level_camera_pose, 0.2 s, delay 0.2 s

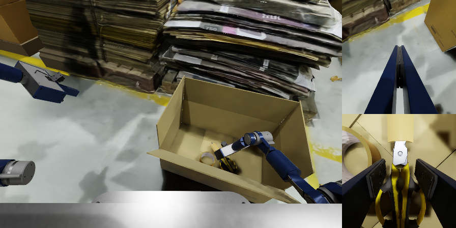R 298 867 446, -10 96 26, 92 -1 39, 43. L -389 438 498, 32 79 52, 74 14 -66, 0. Base. Camera 924, 0 75 66, 100 0 0
R574717361490596526592499539043 L403610375532579552574514434000 B500500500

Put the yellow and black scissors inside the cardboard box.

R574724361490596526592499539061
